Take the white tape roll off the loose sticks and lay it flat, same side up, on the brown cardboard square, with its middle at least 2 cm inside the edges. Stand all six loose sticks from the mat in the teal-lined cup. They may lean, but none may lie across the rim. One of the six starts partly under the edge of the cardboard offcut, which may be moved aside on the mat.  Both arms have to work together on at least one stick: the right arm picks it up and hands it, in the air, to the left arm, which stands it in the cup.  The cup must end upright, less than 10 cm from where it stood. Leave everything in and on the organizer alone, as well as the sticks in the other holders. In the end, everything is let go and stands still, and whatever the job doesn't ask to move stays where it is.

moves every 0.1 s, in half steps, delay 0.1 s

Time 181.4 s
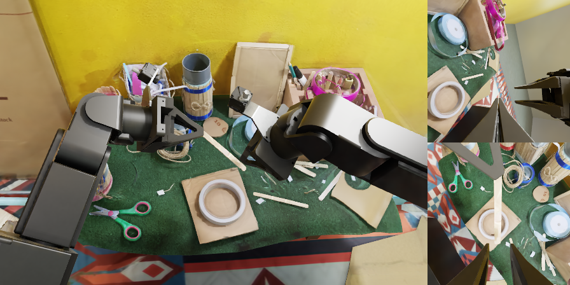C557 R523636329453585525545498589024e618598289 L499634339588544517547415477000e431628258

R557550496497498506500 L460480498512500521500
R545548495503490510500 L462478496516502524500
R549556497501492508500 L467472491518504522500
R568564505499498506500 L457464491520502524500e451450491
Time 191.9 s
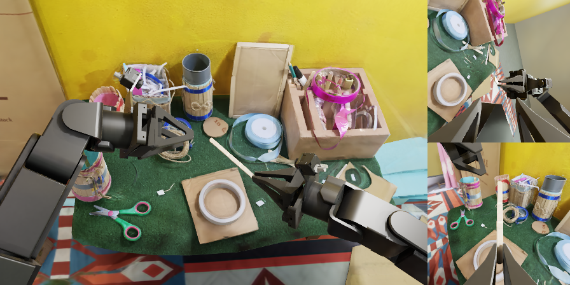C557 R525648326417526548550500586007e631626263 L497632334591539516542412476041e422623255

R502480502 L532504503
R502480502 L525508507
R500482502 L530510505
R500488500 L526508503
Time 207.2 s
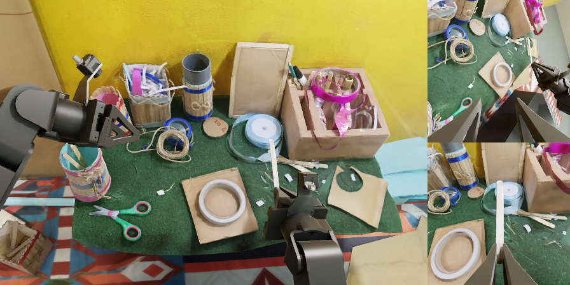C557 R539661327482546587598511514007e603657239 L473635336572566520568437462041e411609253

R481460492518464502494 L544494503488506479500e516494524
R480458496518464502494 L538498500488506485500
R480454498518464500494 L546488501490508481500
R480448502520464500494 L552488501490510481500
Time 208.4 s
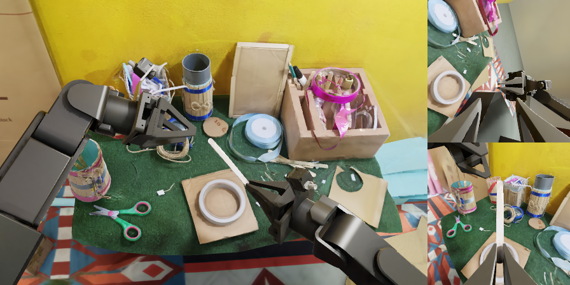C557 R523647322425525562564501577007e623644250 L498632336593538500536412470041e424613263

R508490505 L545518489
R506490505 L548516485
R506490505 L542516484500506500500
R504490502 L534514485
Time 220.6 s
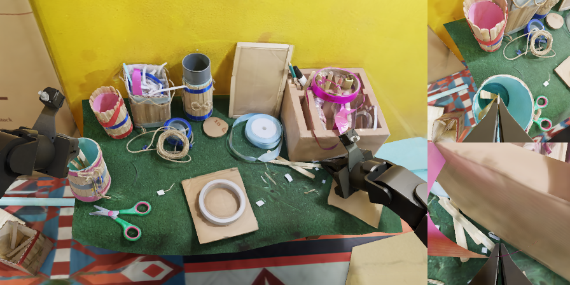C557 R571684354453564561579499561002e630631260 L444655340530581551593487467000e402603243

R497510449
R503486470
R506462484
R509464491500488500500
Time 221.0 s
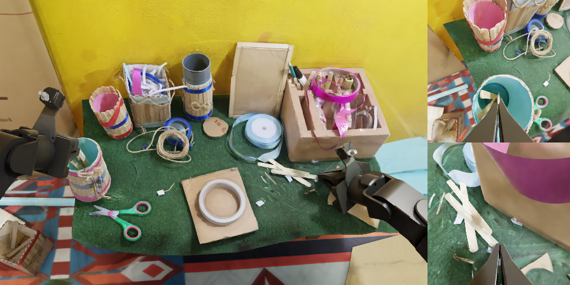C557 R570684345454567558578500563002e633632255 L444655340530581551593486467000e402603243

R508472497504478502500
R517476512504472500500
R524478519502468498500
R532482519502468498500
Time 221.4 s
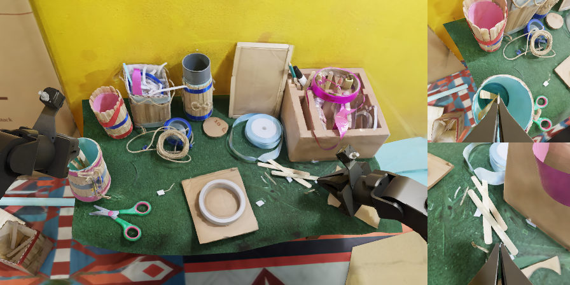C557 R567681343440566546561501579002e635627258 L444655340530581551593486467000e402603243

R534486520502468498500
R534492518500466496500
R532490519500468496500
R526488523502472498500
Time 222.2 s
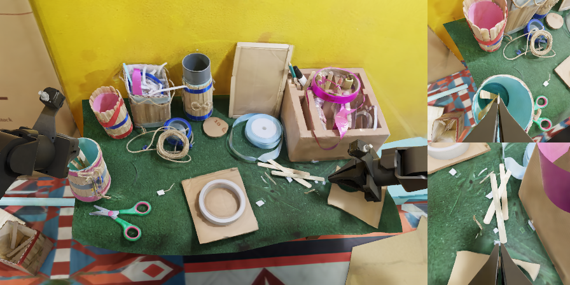C557 R574681344429568518525500597002e630614274 L444655340530581551593486467000e402603243

R499486506
R497486506
R497484508
R499486506
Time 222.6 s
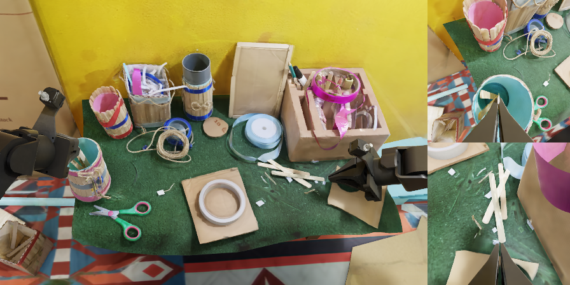C557 R574681344429568518525500597002e630614274 L444655340530581551593486467000e402603243

R499488506
R500492504
R500496502
hold
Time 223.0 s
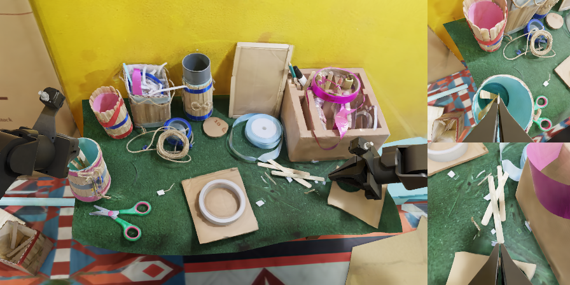C557 R573680345428567518525500597002e629613275 L444655340530581551593486467000e402603243

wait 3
R490502497500488500533
R483504494500476502533
R479512506500486498521
R475520507
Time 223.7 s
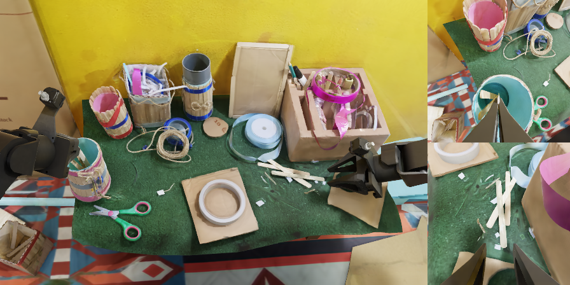C557 R571679345426566512515498599034e627612278 L444655340530581551593486467000e402603243

R478526496
R489526493
R495528491
R497532490
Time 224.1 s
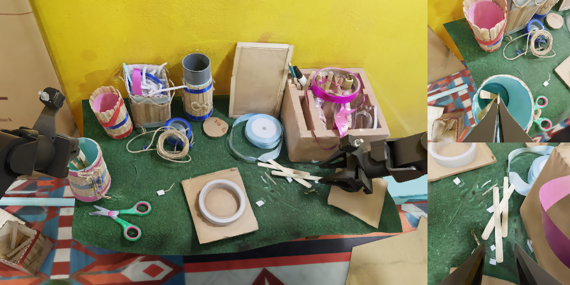C557 R567680346425565513515498599034e624612280 L444655340530581551593486467000e402603243

R501536490
R501536490
R501532490
R501522490
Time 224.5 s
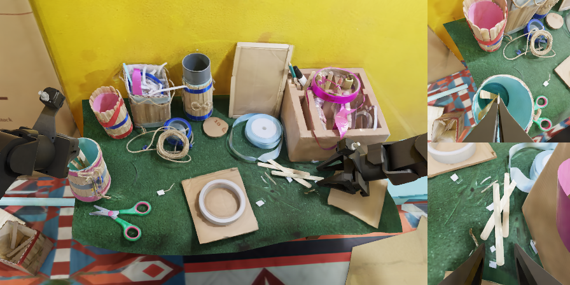C557 R567683346426566512515498599034e622612281 L444655340530581551593486467000e402603243

R501516490
R501516490
R501516490
R501516490
R501516490
R499512494
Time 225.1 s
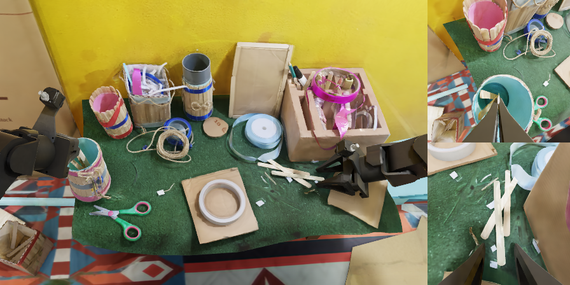C557 R567684345426566512515499599034e622613281 L444655340530581551593486467000e402603243

R500506498
R500506498
R498506498498500498466 L500500500500500500522
R498506498498500498466 L500500500500500500522
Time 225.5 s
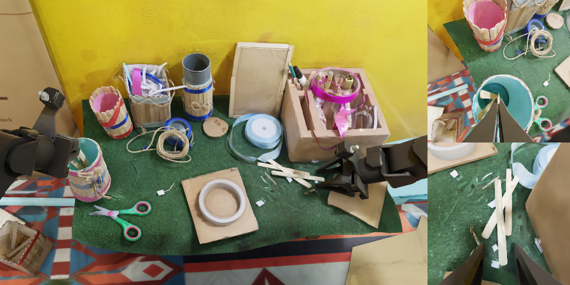C557 R567685345426566511515499599028e622613281 L444655340530581551593486467003e402603243

R500506500500500498479 L500500500500500500517
R502504496500500500489
R503502494500500500489
R501502494498500500489
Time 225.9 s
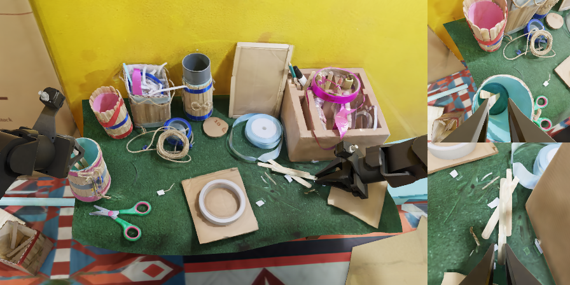C557 R567685345426566512515499599012e622613281 L444655340530581551593486467022e402603243

R503504494
R503504494
R503504494
R503504494
R503504494
R503504494
R502504496
R502504496
R502504496
R504484496 L500474500500500500520
R506466497 L500450500500500500520
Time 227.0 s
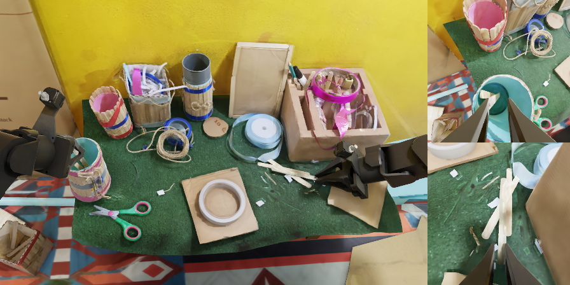C557 R567685345427567512515500599012e622613281 L444656340530581550593486467026e402603243

R505450492 L508420501504502500512
R510436497 L519394506508504501500
R494422495509502507490 L544392503507510489500
R475418489509504509490 L564412499502514478500
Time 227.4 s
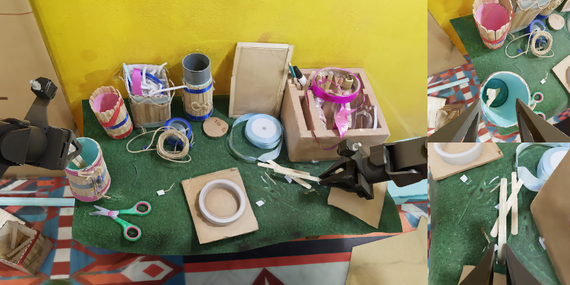C557 R568677342427568511517502599012e628614276 L443646339531583547594481471042e402600244

R456432477510506515490 L577442492497514474500
R446440478514510522490 L589452493495514467500
R441444472512510523490 L597456496495514467500e522528518
R439442472510510521490 L587466491493512471500e522532516
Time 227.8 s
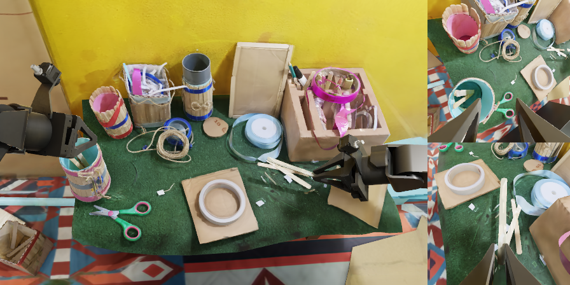C557 R558669338421558521526500597011e633618268 L456639338550577539586460468042e403601245

R452446483510506515490 L561478490496508477500
R452444481510506515490 L556486488494508479500
R449442485510512517490 L564480487491508473500
R452450477510504517490 L559480492496508479500
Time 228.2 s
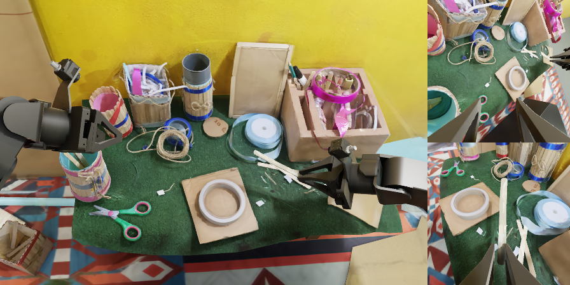C557 R549662335419550531535499594011e635624262 L467636337565569532576443469042e406606248

R446450474510504517490 L557486490494508479500
R443442486510512519490e485540474 L558484488491506475500
R440446478510504517490e480538480 L549486493494506479500
R432446473510504519490 L553488491492506477500
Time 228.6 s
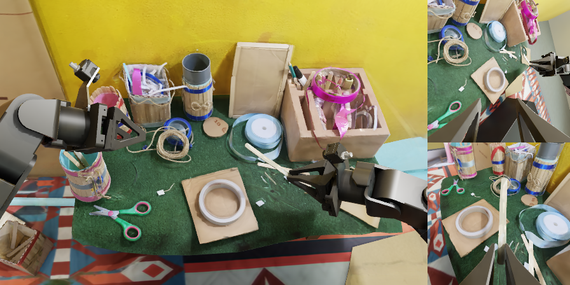C557 R540657330416540537541500591011e633630257 L478634335576560525565430469042e410609251

R442444482512512517490 L553488491489504475500
R450448481510506517490 L541492496492504481500
R440448474510504517490 L545494497490504477500
R445444484510510517490 L545492497485504468500
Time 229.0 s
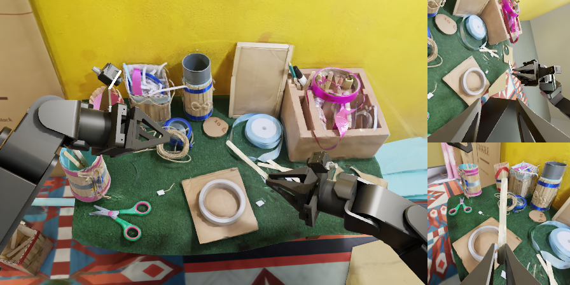C557 R532652328417532545547500588011e629636254 L487632333585550519553420472042e414613253

R460452482508504515490 L558506502490502479500
R477468488507498507490 L564516507495500491500
R501480506506500501490 L560514502
R505482509 L536510502e527522509
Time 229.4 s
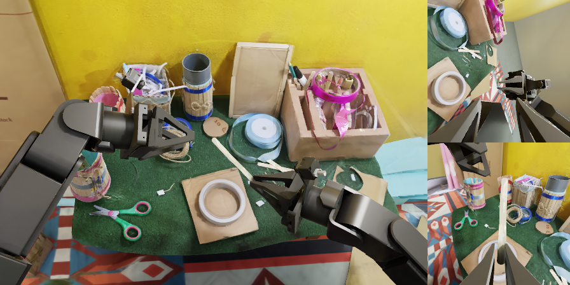C557 R524648324416526547549502587011e625641252 L498632334591538515541412477042e420618256

R505482509 L528516501e523520506
R505482511 L530512501
R505484509 L525510507
R503486506 L519510506
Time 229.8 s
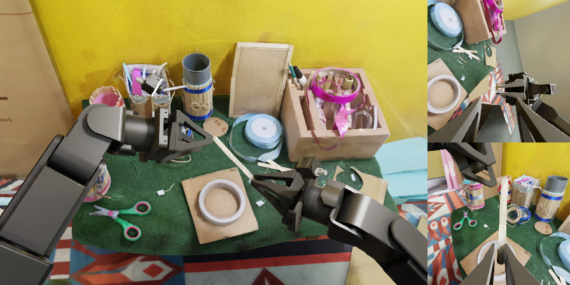C557 R525647325416525548550502587011e625641252 L505634334591538514541412477042e425622258

R504488504 L514512505
R502492502 L514510503
L514512501
L516512502
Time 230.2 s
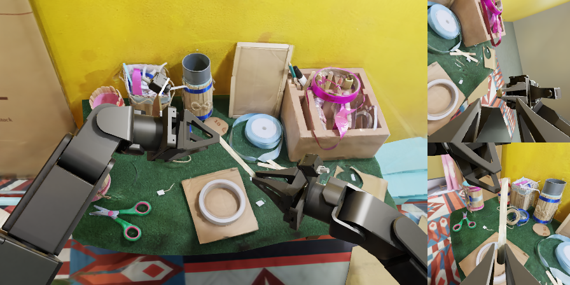C557 R525646325416525548550501587007e625640253 L508635335591538515540412477042e427623259

R500498502500500500494 L516514502
R500500500500500500494 L510512501
R500500500500500500494 L504510500
L498508500
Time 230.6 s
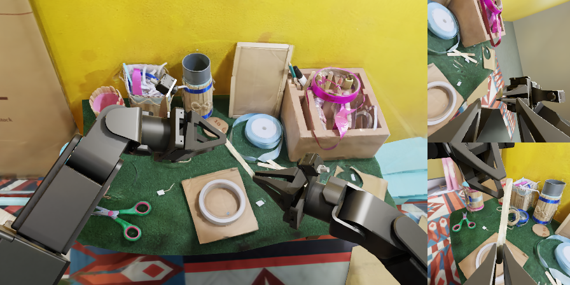C557 R525646325416524548550500587007e625640253 L510636335591538514540411477042e428623260

L498508500
L498508500
L498506500
L498506500
hold
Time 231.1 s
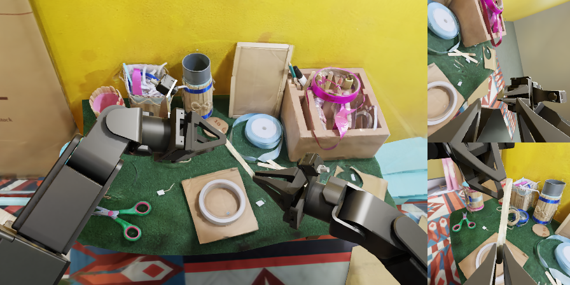C557 R525646325416524548550500587007e625640253 L510636335591538515541412476042e428623260

hold
hold
hold
hold
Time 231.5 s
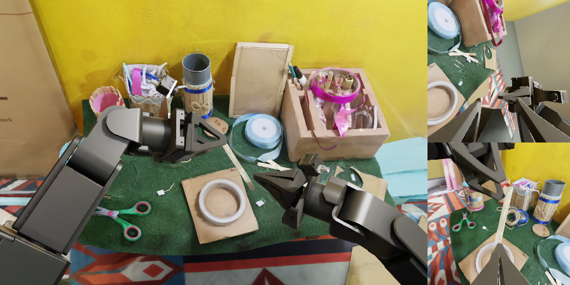C557 R525646325416524548550500587000e625640253 L510637335591539515541412477042e428623260

hold
hold
hold
hold
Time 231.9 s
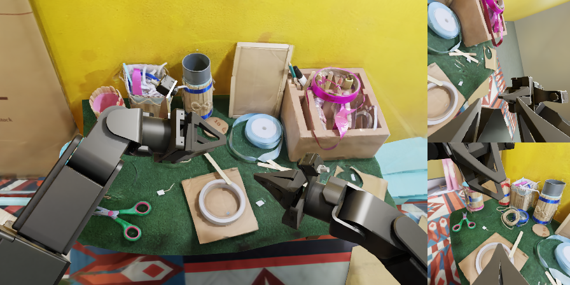C557 R525646325416524548550500587000e625640253 L510637335591539515541412477042e428623260

L500500500500500498460
L500500500500500498460
L500500500500500500473
L500498500500500500494
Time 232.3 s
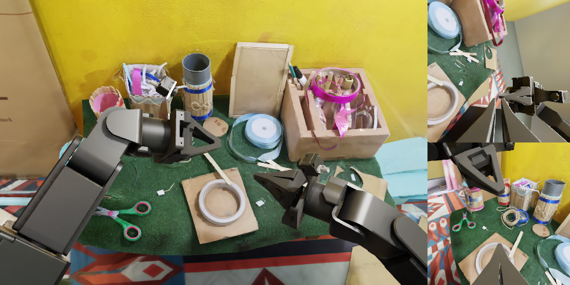C557 R525646325416524548550500587000e625640253 L510637335591539515541412477000e428623260

L502496500
L502496500
L500496500
L500496500
L502496500
L502496500
L500496500
L500496500
L500496500
L502496500
L502496500
R495510508492504495525 L496496498
R492518517485508488525 L490494497
R481520524479510486519 L488490497
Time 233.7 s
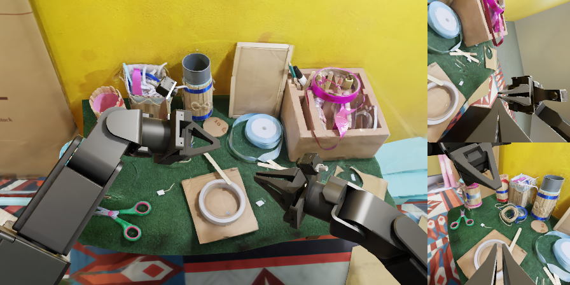C557 R527649327420532550553501585022e624640254 L510637335591539515541412477000e428623259

R469518529477510486500 L484488496
R463522528473510485500 L477486494
R465532527471512485500 L475482493
R469530529474512483500 L472478495
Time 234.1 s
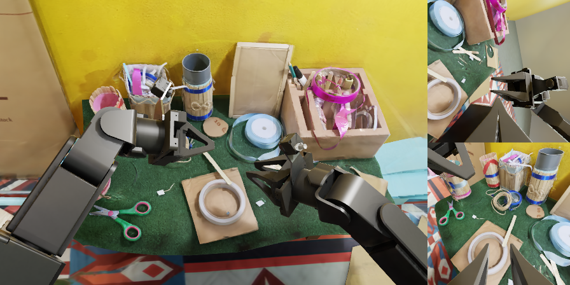C557 R524653333430550551562508578024e617641260 L506638335591540514542412478000e426623258

R469532529472512483500 L473476493
R467530531472512483500 L473472491
R469532529472512483500 L473470491
R469532529472512481500 L475468489506504499500
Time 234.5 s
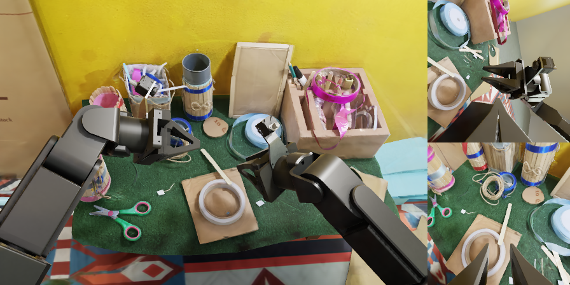C557 R521659339443568546571514569024e607640267 L499637335590540515542412480000e423621256

R469534529472512481500 L479466488506504497500
R469532531474512481500 L479464488506504497500
R471534529474514479500 L479464488506504499500
R475538526476512481500 L481466488506504499500
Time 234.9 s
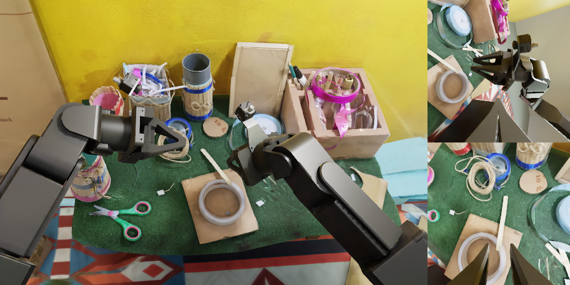C557 R517665344457583536580516558024e597636275 L493635334591539515542411480000e420620254

R476538522479508486500 L485464486506504499500
R485530512487504491500 L495466489506504499500
R489528507494502495500 L503468488506506499500
R489528505 L507470489506506499500
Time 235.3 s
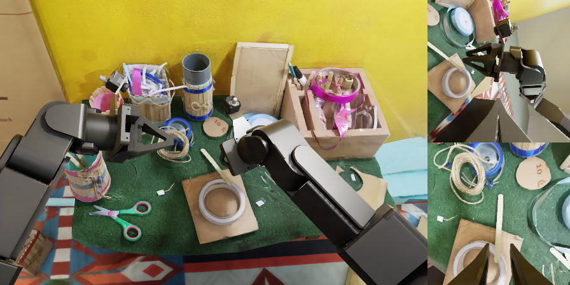C557 R515669347464588530583516554024e590634279 L490633334591539515542411481000e418619253

R486528503 L507470491508504499500
R484526500 L505468492508504499500
R484520500 L505468490508506499500
R486520501 L507470491506506499500
